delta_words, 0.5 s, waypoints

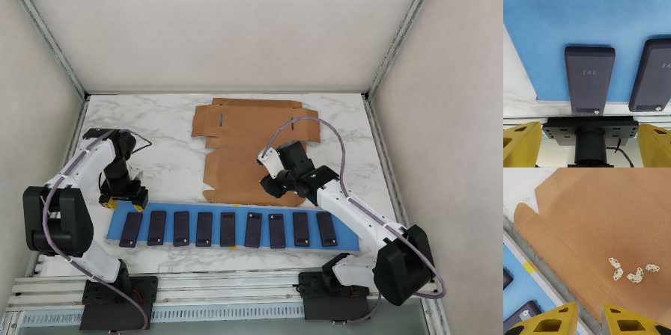R 77 831 437, -42 80 42, 70 0 71, 16. L -331 867 357, -2 95 -32, 100 0 -5, 64. Camera 977, 3 87 50, 100 -4 0

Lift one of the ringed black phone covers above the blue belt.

R right 0 tipaway 0 close 1 L down 19 tipaway 0 close 1
